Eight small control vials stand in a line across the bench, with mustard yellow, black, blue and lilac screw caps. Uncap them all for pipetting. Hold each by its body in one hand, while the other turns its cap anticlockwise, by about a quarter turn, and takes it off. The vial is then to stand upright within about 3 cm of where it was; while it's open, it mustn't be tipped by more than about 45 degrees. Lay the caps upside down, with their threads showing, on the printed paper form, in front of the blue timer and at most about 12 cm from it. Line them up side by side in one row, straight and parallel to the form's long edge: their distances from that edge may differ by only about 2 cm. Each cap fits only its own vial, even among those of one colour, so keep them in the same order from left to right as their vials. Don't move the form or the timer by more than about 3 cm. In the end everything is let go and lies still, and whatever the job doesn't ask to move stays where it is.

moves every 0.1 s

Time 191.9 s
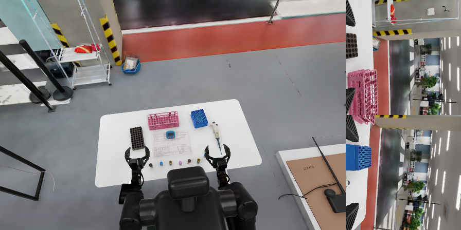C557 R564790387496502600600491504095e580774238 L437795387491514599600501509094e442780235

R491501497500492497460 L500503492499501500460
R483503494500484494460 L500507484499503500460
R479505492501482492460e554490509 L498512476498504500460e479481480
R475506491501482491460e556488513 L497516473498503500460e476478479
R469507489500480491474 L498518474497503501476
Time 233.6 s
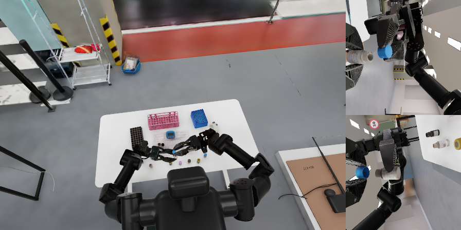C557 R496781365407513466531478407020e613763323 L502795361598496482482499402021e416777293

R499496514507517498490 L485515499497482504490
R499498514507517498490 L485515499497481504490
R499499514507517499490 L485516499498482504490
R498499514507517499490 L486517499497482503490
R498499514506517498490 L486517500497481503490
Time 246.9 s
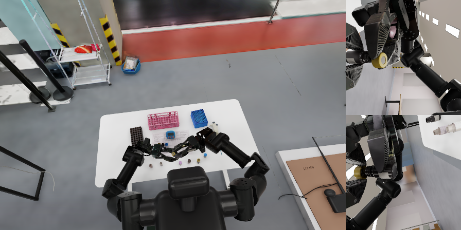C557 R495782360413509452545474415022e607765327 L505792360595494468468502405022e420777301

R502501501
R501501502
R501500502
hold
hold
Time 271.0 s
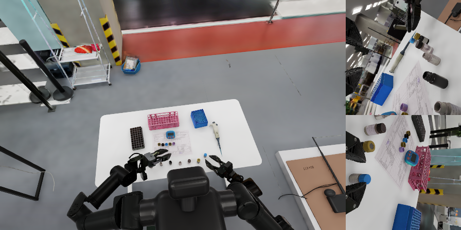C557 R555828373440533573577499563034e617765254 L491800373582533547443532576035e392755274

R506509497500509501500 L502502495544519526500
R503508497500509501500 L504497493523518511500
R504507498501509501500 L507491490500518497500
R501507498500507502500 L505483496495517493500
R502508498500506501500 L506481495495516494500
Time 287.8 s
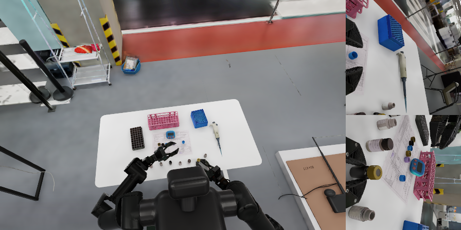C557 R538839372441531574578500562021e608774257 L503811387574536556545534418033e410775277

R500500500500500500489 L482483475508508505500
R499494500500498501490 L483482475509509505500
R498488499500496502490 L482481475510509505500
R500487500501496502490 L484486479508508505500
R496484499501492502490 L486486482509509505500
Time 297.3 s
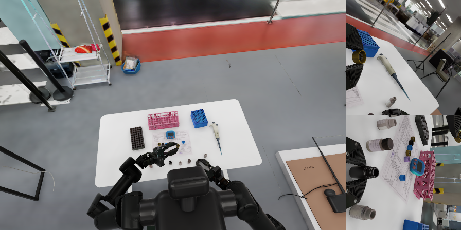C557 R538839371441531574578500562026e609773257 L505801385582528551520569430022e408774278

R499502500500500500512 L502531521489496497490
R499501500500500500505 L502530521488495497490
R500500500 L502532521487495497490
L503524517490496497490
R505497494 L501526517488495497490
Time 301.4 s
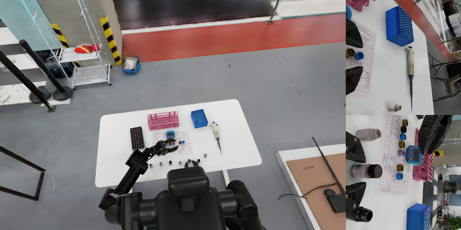C557 R523839371472531591596499529034e591780253 L503818396577544546540523411033e417779287

R498500501500500501475e508501508 L492485481507504502500
R499500500500499500475 L489482476509505502500
R499500501500499500480 L485480472511505503500
R499500501500500500487 L491486480507503502500
R499500500500500500487 L492486480507503502500
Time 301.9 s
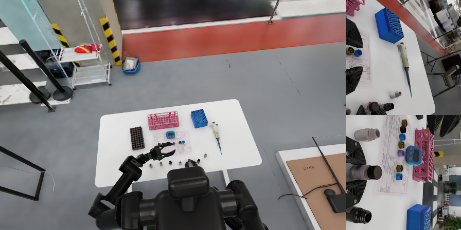C557 R523839371472531591595500530023e594781255 L498810385579540547533537413033e407773277

R499500500500500500487 L490481476510505502500
Re505500505 L486480471511506503500
R498486499e510497502 L486480473513506504500
R496471498500499500490 L487479474516507504500
R492467497501491503490 L493488484529513513500
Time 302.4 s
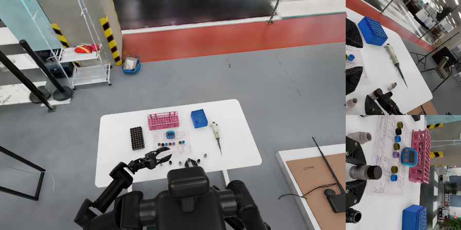C557 R521833371469531590594500533023e598779256 L493799372582533547518563424033e398763269

R491474497502484505490 L497499495541517523500
R495479498502482504490 L498503500544518526500
R493478498502482504490 L498501501545518526500
R492477498503482505490 L499499501546519526500
R491479498503482505490 L499498501545519526500
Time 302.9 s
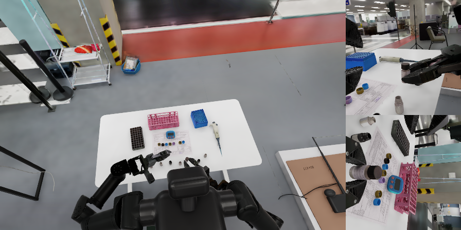C557 R516822368438524575578507562023e612774262 L492800371582534546463593498033e395760273

R491480497502482504490 L500496502546518526500
R491481498502482504490 L501496500546519525500
R490479498503482504490 L502496499545519525500
R491481498503483504490 L502498497545519526500
R491481498502483504490 L504499495545519525500e498497494
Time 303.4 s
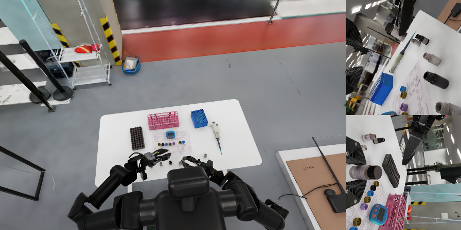C557 R510812365415516551553510584023e619771273 L491799373581533547443533575033e393756273

R491481498502482504490 L503500495545519525500e500499495
R491481498502482504490 L506495493523519510500
R491481498502482504490e497505522 L507491490501518497500
R491482498502482505490e494507523 L505482496495516493500
R491482500502483505490 L507479494495517493500
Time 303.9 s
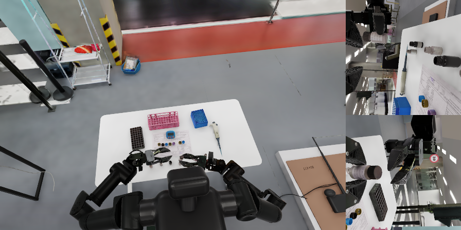C557 R505803362402508519520510597023e619772285 L495794368592529526470508595033e394758277

R492484500502483504490 L508478495495517493500
R492484499502483505490 L508479495495517493500
R493486501502483505490 L507482495495517493500
R493487500502482505490 L505484496494517493500
R495488502502482505490 L504488498494517493500
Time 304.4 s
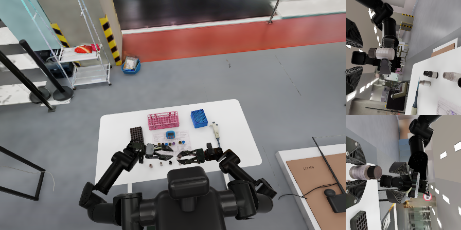C557 R501796360401500486486507599023e612776299 L498785364598517492504520598033e400763290

R495489502502483505490 L504489499495517493500
R496491502502483504490 L503495501497509496500
R496492501502483504490 L501499503
R497494503501490503490
R498498504
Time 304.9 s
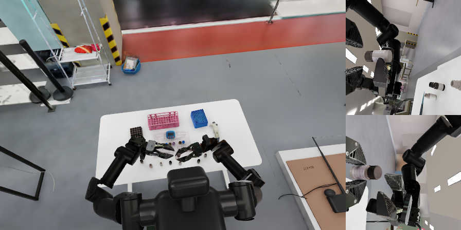C557 R500792359408494461461503592023e602778312 L499783364597512481516523596033e404765297

Le496495502
Le496495502
hold
hold
hold
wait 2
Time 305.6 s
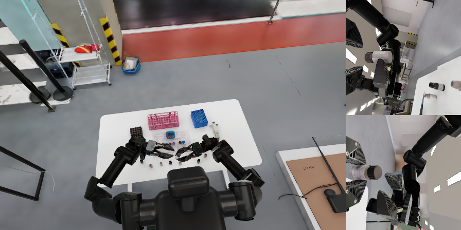C557 R500793359408494461461503592023e601778312 L499783364597512481516523596033e404764297

L509503498
L517507496
L519506494
L516505494
L513504496
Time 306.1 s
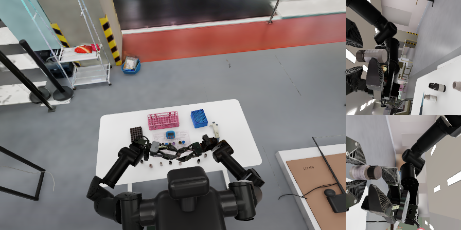C557 R500792360408494461461503592023e601778312 L505785363597512481516523596033e405766298

L511504496
L507503497499501500476
L504501498500500500476
L502501499500500500482
L501500499500500500489
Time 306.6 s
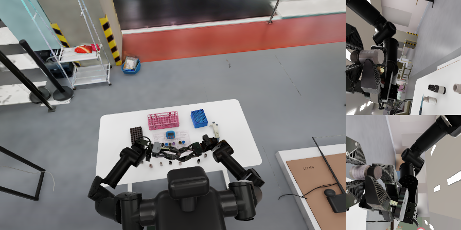C557 R500793360408494461461503592023e602777311 L508786362597512481516523596021e405767297

R499499500498508499490 L501500500503493501489e489494488
R499499501495515497490 L501500501505485503489
R500500496493517497490 L502501496506483503490
R500499496493517497490 L502500496506483503490
R500499496493517497490 L502499496506483503490
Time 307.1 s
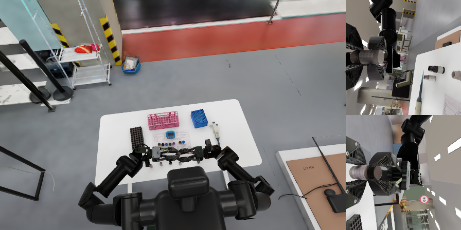C557 R499793362401497490489514598023e612776300 L507787364598518510487513598021e398762285

R500498496494517497490 L502498496506483503490
R500499496494517497490 L502499496506483503490
R500499495494516497490 L502499496506483503490
R500499495493516497490 L502498497506483503490
R500499496493517497490 L502497497506483503490
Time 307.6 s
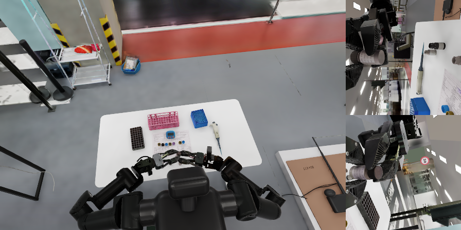C557 R500793363403503523523525594023e619772287 L507786365587520544455500589021e393757274

R500499495496509499490 L503495497503491501490
R500499494 L504493497
R500498497 L503493500
R499499497 L503492501
L502493501
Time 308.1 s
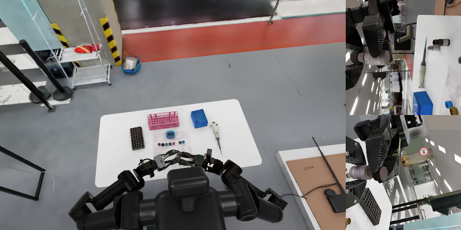C557 R499792362404504527527527592023e621771283 L509783364585520548451499587021e392756272

L501495501
L501497501
L500499501
hold
hold
R507508502500505497490 L489496510
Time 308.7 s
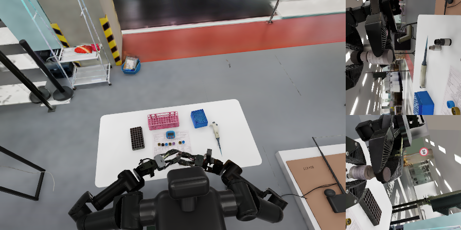C557 R500793362404505529529526592023e621770282 L509782364586520548451499587021e392756273

R514516504500510495490 L478492520
R512513502500509496490 L479494520
R513517504500511496490 L490497510481495489490
R518522507500514494490 L498500502460490477490
R519528506499516494490 L499500501453489474490
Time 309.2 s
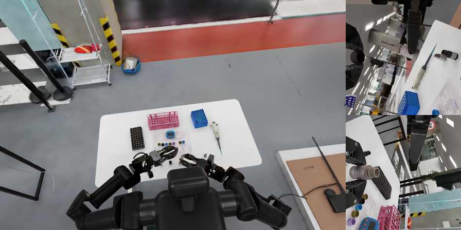C557 R508803365413514548550522584023e622768274 L503780370585520548448542575021e391754274

R518527506500516494490 L499500500453489474490
R517529506500516494490 L498500502453489474490
R517530506499516494490 L499500502453489474490
R515531505499517494490 L499501502453489474490
R514531505500517493490 L499501501453489473490
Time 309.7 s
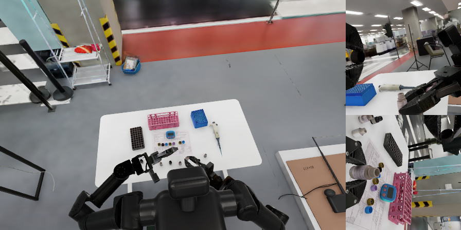C557 R517818368434523571575514565023e616771265 L503779370586520548478598499021e394758274

R511532504499516494490 L499503501453488473490e509513489
R510531504499516494490 L500504499452488474490e510514486
R507526503499515494490 L500515507467491484490
R504521501499513495490 L500526515483495495490
R503517501500510496490 L499529519489496499490
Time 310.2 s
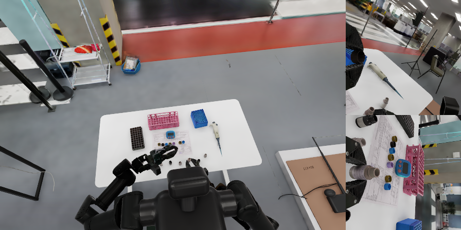C557 R522831370457529586590505543023e605777258 L503786374584524549510582443021e399765272

R502515501500509497490 L499528520490496500490
R502513501500510496490e476508490 L499530521489495500490
R501511502500511496490e475508491 L498531522489495499490
R501509500499507498490 L499520514493497499490
R500508500 L498521514492497500490
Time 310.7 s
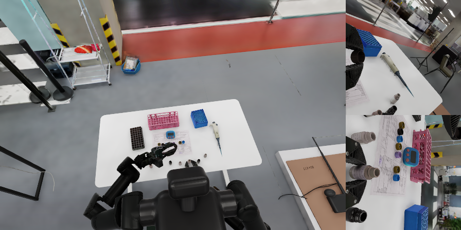C557 R522836370471531591595500531023e596780255 L502799383581532550515571431021e405771277

R501508502 L498526518489496499490
R500508502 L498529521489496499490
R499505501500500500514 L498529521488495500490
R499502501500500500513 L498530521486495500490
R499501501500500500511 L500523516489496499490
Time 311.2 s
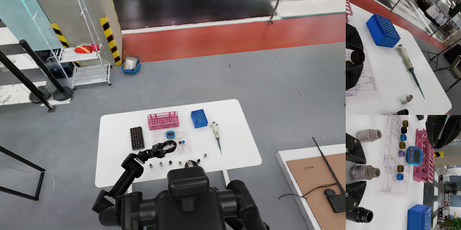C557 R523839371471531590595500530032e595780255 L501813393577541548521555419021e412776284

R499500501500500500505 L499525517489495499490
R499499500 L500529518485494499490
L501520513490496499490
R502497492 L501516511490496499490
R505495484 L500522512485495500490
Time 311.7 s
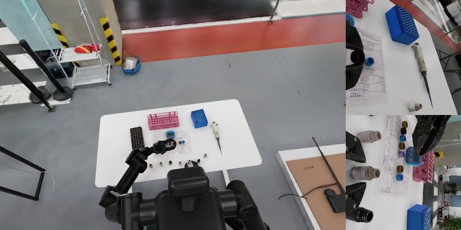C557 R523838369471531591595500530035e596780254 L500824400574551545529536411021e419779291

R507489481 L503521513483494499490
R508483484 L503518512484493499490
R507480490 L503516508483493499490
R507481494 L504513507483494499490
R505483497 L503511506486495499490
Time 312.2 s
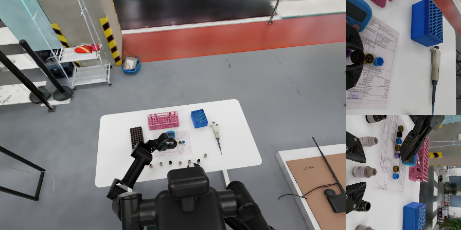C557 R526830363471531590595500531035e601774249 L501833404570562536540507409021e427780301

R505486498 L503510505488495499490
R504488499 L502510504493497500490
R504489499 L503507504
R503491499 L502508502
R503492499 L503507501
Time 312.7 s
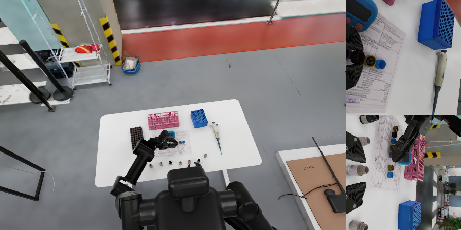C557 R527825362471531590595500531035e604772248 L502837406569564533544500410021e430780305

R503493499 L503507502
R503494500 L503506502
R503494499 L503507502
R504494499 L503506502
R503494499 L501507500500500500514
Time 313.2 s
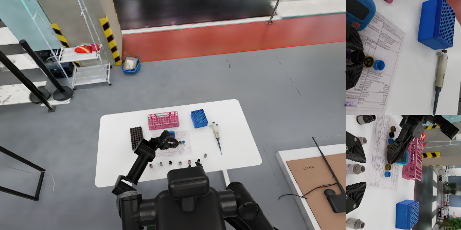C557 R528822362471531590595500531035e606770247 L504839407570564533543500410022e432780306

R503494499 L499506499500500501507
R502496499 L499505498499500501505
R502499499 L500503498
L500502499
hold
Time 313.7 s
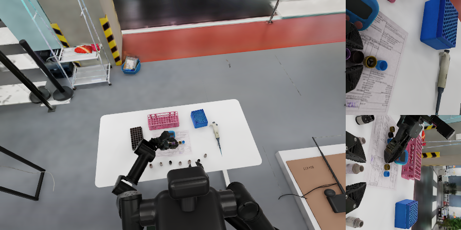C557 R528820361471531590595500531035e606769247 L503840407569564533543500410028e432780306

hold
hold
hold
hold
R506492501 L499488500
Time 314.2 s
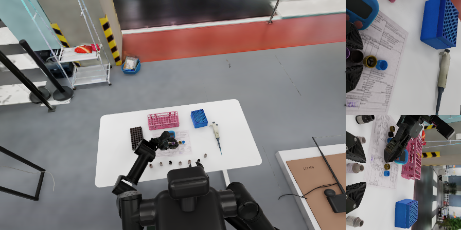C557 R529820361471531590595500530035e607769247 L504840406569565533543499410028e432780306

R511484502 L498476499
R513480502 L493465500
R512482501 L489463499
R510485501 L489467500
R509487501 L487468499
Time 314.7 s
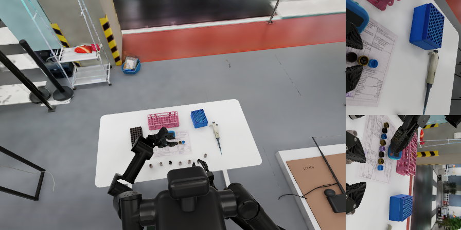C557 R534812362471531590595500530035e613764246 L500825405569565532543499410028e427778306

R509487501 L483468497
R508488501 L481467497
R507490501501500500526 L484471497501500500533
R506492501500500500526 L487475498501500500533
R505494500500500500520 L488480499501499500525
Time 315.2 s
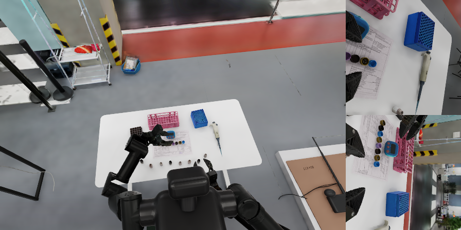C557 R538807362471531591595500530055e616760246 L493812403569564532543499410054e420775305

R503494500500500500508 L490484499501499500510
R502497500 L493490499
R502497501 L494492499
R502498500 L494492499
R502498500 L494492500
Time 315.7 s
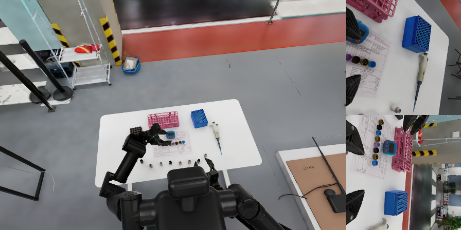C557 R539805362471531591595500530060e617759246 L491807402569564533543500410060e418773304

R502498500 L495493500
R502497500 L495493499
R501498500 L494492499
R501499500 L495494500
L497496501
